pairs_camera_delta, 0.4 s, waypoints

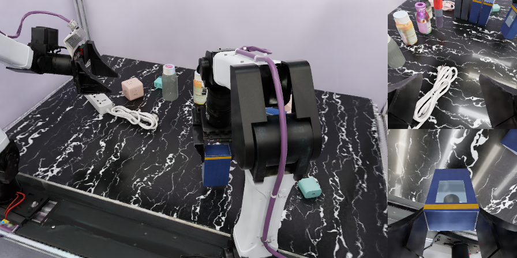R 54 61 778, -3 63 78, 100 -4 7, 62. L -238 -139 931, 100 8 5, -1 60 -80, 86. Camera 651, 0 -78 -63

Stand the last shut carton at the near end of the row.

R: position x=+60 y=-3 z=+5 rotation rx=-1.3 ry=+16.0 rz=+11.9 grip=-6 | L: position x=+0 y=+0 z=+0 rotation rx=-0.1 ry=-0.1 rz=+0.0 grip=+1
